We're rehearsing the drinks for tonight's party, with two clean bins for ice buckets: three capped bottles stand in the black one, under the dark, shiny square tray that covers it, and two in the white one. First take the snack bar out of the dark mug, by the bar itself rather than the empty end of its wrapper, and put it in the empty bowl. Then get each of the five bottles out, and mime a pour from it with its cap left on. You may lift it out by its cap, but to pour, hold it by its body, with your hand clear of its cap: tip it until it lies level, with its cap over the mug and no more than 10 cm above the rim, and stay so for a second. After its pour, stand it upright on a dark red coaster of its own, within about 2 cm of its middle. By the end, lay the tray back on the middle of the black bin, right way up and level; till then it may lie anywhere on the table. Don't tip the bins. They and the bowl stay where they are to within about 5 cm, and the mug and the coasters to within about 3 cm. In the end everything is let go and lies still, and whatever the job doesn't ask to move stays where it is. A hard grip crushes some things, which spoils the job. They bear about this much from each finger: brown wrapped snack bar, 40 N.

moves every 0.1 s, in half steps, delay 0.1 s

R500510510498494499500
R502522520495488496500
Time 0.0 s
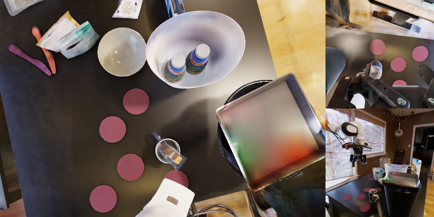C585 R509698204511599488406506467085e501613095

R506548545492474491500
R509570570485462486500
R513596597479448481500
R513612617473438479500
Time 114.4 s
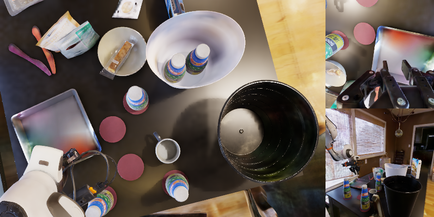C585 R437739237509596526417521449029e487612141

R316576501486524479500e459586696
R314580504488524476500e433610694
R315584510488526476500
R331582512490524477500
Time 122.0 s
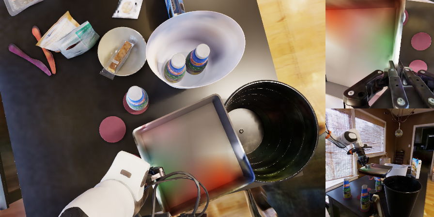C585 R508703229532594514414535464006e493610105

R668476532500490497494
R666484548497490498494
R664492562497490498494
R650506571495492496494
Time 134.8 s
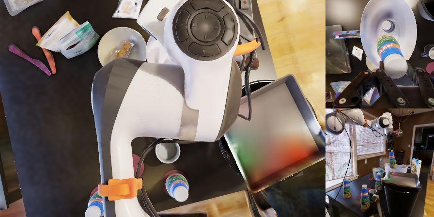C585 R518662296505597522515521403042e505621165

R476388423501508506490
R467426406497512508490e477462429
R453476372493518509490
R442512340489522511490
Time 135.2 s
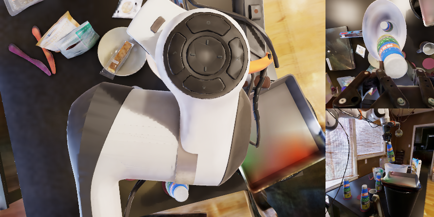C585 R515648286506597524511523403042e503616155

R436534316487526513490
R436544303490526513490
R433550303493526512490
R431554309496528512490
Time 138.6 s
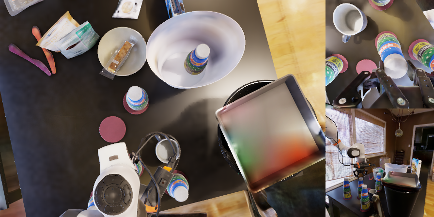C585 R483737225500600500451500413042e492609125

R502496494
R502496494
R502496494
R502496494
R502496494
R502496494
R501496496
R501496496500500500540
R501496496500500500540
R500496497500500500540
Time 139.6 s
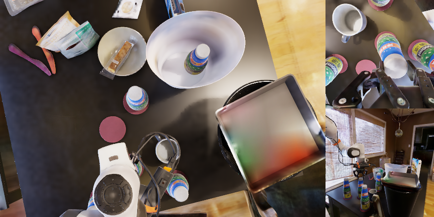C585 R483737224500600499451499413049e492609124

R500498497500500500535
R500500497500500500526
R500502497500500500517
R500504497500500500508
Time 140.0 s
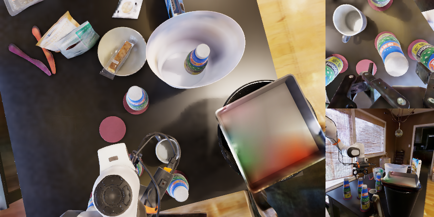C585 R483736224500600499451500413085e492609124

hold
hold
hold
hold
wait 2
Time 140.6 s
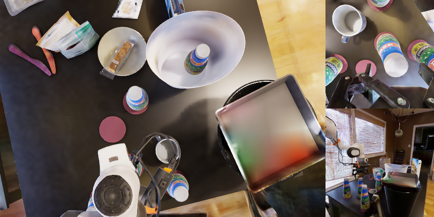C585 R483737224500600499451499413085e492609124

hold
R500502503498500493500
R499506504494500488500
R499514504485500473500
R504520508478500460500
R502526517471500447500
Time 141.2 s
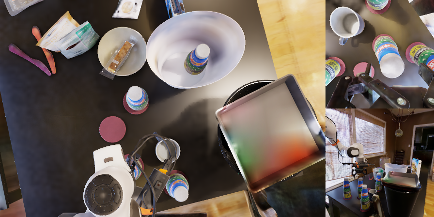C585 R482738221510599494452500412085e492609127

R502532527465500437500
R503546532465502435500
R502560537465502437500
R505586536467504441500
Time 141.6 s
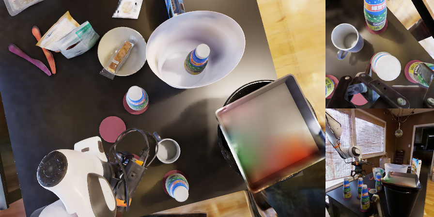C585 R483741220541589478453500412085e492613144

R507606533469504445500
R511626531474504449500
R516638528476502453500
R523630526480502457500
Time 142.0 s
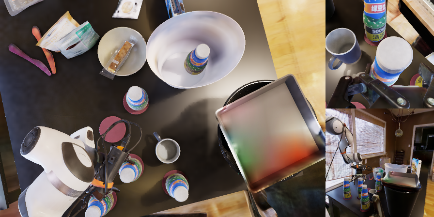C585 R484753219558574467452498412085e492622166

R524616524484502462500
R523586526491500470500
R520560526496500476500
R516534528501498483500
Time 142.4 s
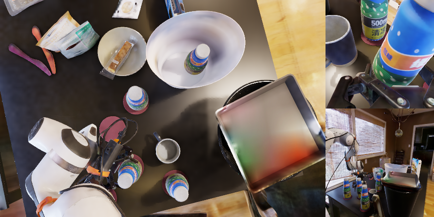C585 R486770218568561459450496413085e489637184

R513516525503498487500
R512508524503496490500
R513504523503496490500
R513504523503496490500
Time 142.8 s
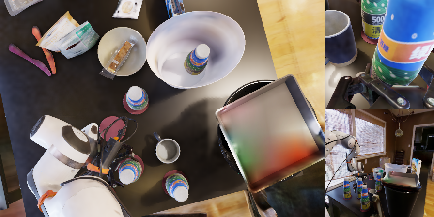C585 R486771219569559458450496413085e488641186

R514506521505496491500
R511508519503498492500
R507508511
R504506505
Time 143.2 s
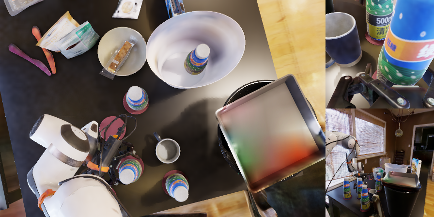C585 R488772221571558460451499413085e487642187

hold
hold
hold
hold
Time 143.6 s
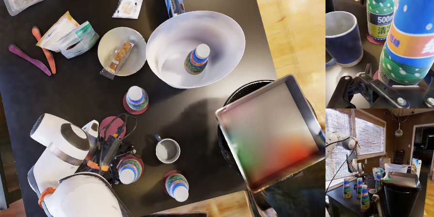C585 R488773222572557460451500413085e486643188

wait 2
R498498496
R496498492
R496498492500500500460
R496498492500500500460
R496498492500500500460
R498498493500500500460
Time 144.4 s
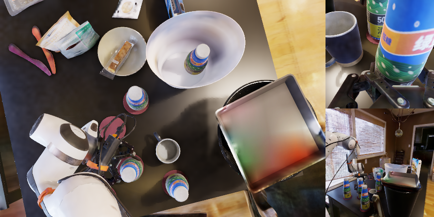C585 R487772222572557460451500413069e486643188

R499498492499500502460
R499498492499500502460
R499498492499500502460
R499498492
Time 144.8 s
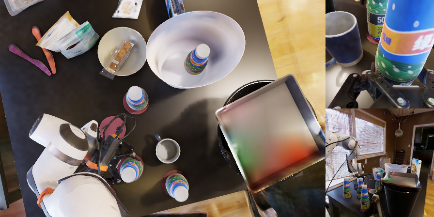C585 R488772222572557460451500413069e486643188

R499498492
R499498492
R498498493
R498488496
R498476499
R500458497497500508490
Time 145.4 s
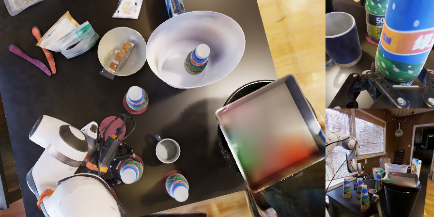C585 R488772221573556460452500412069e486642187

R501442496491498511490
R506432489478494521490
R511428486469492529490
R519440479458488541490
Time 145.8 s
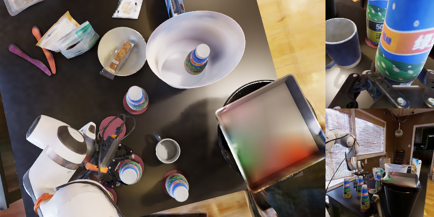C585 R487764220570558458455490411069e488637183

R522452474452486549490
R524460473447484552490
R522466472444484555490
R519468472443482557490
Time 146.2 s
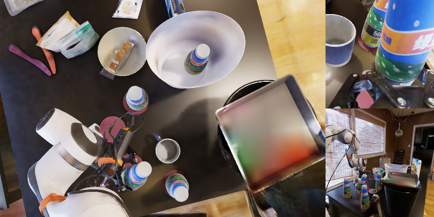C585 R490759216561561449466463414069e493632180

R515468474444482558490
R514468475444482558490
R513466477444482558490
R513464480444482558490
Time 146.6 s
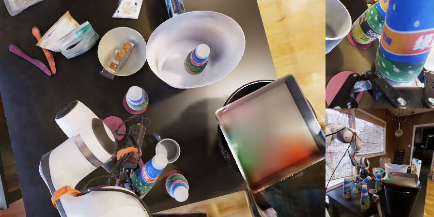C585 R494754210548559435491430429069e500631179

R509464485443482560490
R510468487443484560490
R507472491443484560490
R505478494446488557490
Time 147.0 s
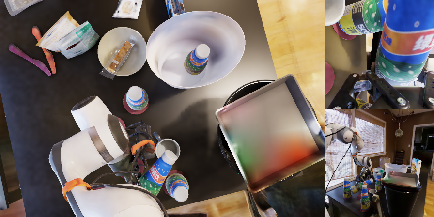C585 R498748205541551425518414452069e504632179

R502482497451490553490
R500490503461494543490
R497494508470496535490
R493496512482500524490
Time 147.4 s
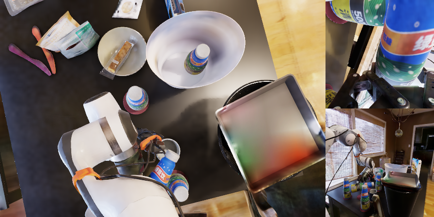C585 R500745202537542417538412472069e507635182

R491498515488502516490
R489498517493502512490
R491500518495504509490
R492500517495504509490
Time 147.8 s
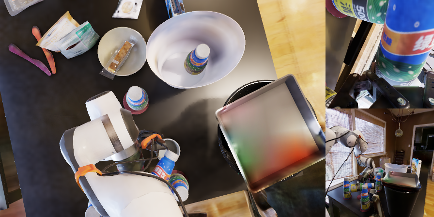C585 R499745201537541417541412475069e508636183

R494500518497504508490
R495502516495504506490
R496502512496504505490
R496504505
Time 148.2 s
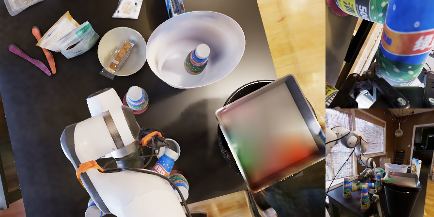C585 R499745203535540416543413476069e509638184

hold
hold
hold
R501496498
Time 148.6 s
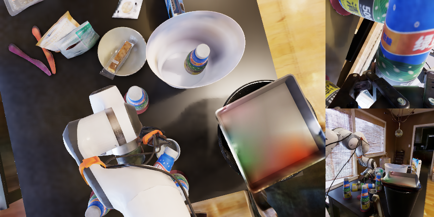C585 R498746204533540415544413477069e510639185

R501496498
R503496500
R503496500
R503496500
R503496500
R503496500
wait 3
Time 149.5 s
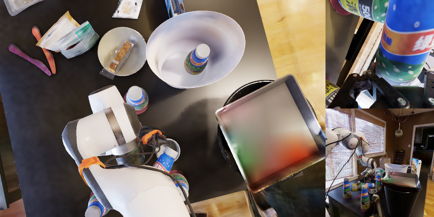C585 R498745204534540415544413476069e509639185

hold
R501502496
R501502496
R498504499505502494490
R499508502510502490490
R494514508522506479490
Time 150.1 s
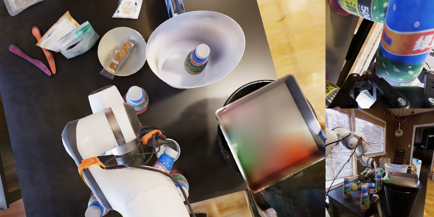C585 R499745204534540415542413476069e509638184

R489522514533510470490
R484530523545512459490
R483534528553514452490
R484536530558516449490
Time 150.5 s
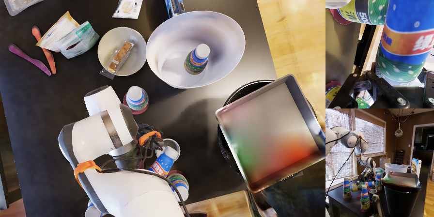C585 R496747206535548420524412459069e507636183

R487536533560516446490
R491536534561514444490
R493536535561514441490
R493538535561514441490
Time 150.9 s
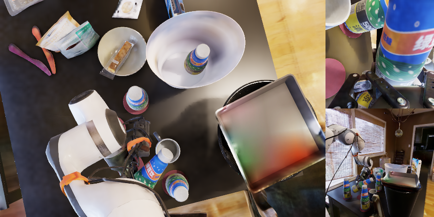C585 R493751210541557429500422437069e502633180

R493538535563514442490
R493538538563514442490
R493538538563514442490
R492538539561514444490
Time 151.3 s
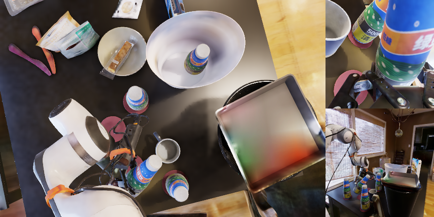C585 R490756214555561443470451418069e495632179

R489540540561514444490
R489550540557512450490
R489560537550512455490
R493572532539508467490
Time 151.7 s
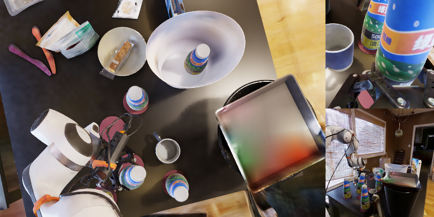C585 R488759218567559454454484413069e489633180

R495580532528506477490
R497576530518502486490
R498568529513500493490
R498554529508498496490
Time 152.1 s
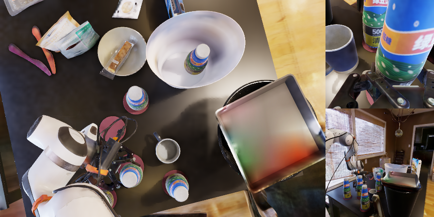C585 R488766218571556457450497413069e486638183

R496544528507498498490
R495534526506496499490
R494528523506496499490
R496526522506496499490
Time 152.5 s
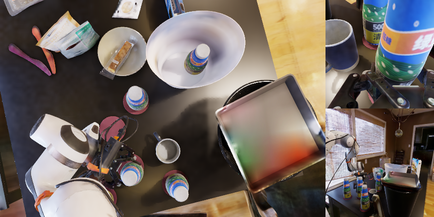C585 R488769219571556457449497414069e485640185

R496526522506496499490
R496526522506496499490
R497526520506496499490
R496522518506496499490
R497516510
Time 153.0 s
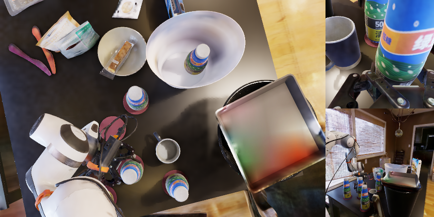C585 R488771221571557459451499413069e485641186

R498508506
hold
hold
R500496500
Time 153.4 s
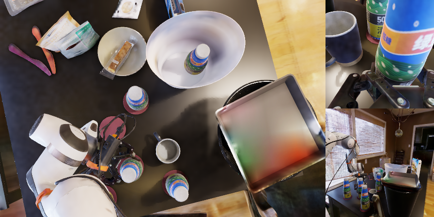C585 R487772222572557460451500413069e484642187

R501496498
R501496498
R501496498
R501496498
R501496498
R501496498
R501496498
R501496498500500500516
R501496498500500500516
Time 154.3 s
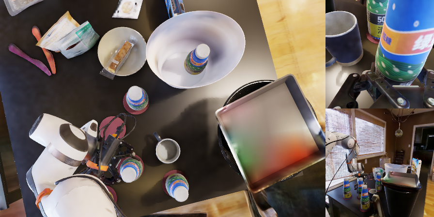C585 R487772222572557460451500413069e484642187

R502498497500500500516
R502498497500500500510
R501500496
R502500494
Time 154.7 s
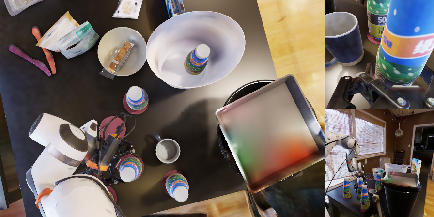C585 R487772222572557460451500413085e484642187

R502500494
R501500496
hold
hold
hold
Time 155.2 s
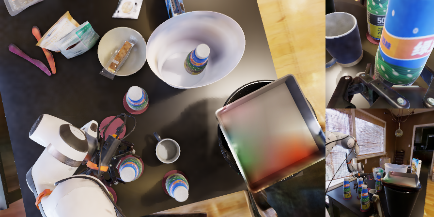C585 R488772222572557460451500413085e484641186

hold
R492492504
R485484509
R469458517
R454434523503502500500
R446394524510510500500
R441364520518516504500
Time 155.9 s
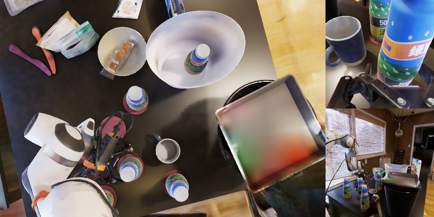C585 R484765225572559463452504413085e484637182

R455336513529524505500
R469316504539530505500
R482306494545536507500
R492304481548540507500
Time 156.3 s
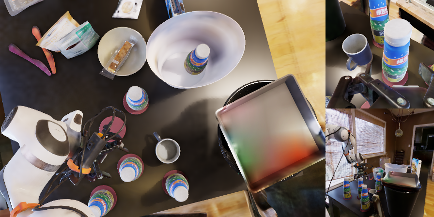C585 R478741230566568467441518421085e485626170

R506314482549542508500
R518328486548544510500
R545360507547546511500
R565386528545548514500
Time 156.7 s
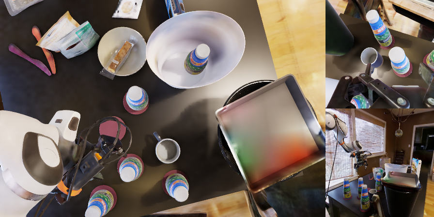C585 R479716231558577474428533439085e488615152

R594426561543548516500
R612456587544548519500
R619476608541550519478
R613484621540552521478
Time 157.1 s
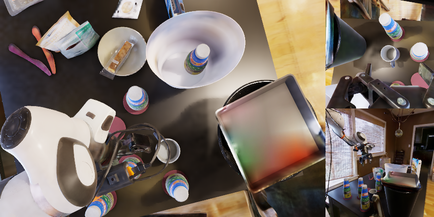C585 R497701242546587483413540470082e494611142

R599486640537552524481
R585486658536552525491
R574490675535552527500
R568496685532554527500
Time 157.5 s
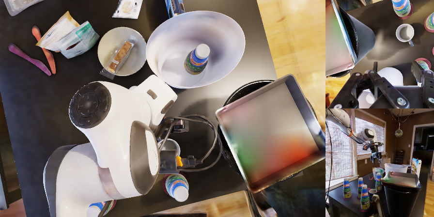C585 R515696260534594493406534502062e498613147

R568498693529554531500
R569500698527554531500
R571506698525554532500
R570510697525554532500
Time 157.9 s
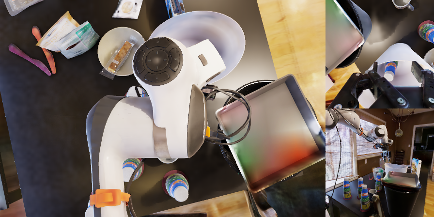C585 R527693284521598502407519532062e504620162

R558532672523552533500
R548550649521548532500
R529564609516540528500
R514570579512532524500
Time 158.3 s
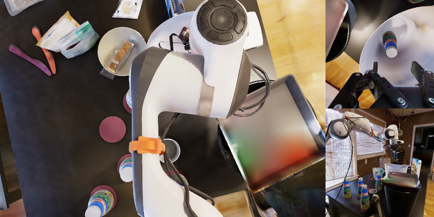C585 R536697304509599511417501555062e509630176

R503552551506520518500
R497532533503512512500
R494518523503506510500
R495512519502504507500
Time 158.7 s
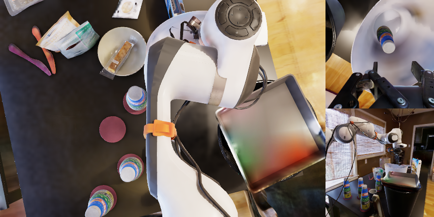C585 R537702308505599513421496562062e511634180

R495512516501502506500
R496514515499502507500
R496514515499502507500
R499514512
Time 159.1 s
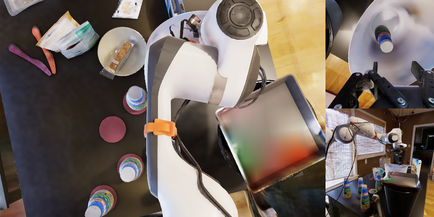C585 R536702309504599514422494562062e512635181

R501510506
hold
R495498496
R495494494
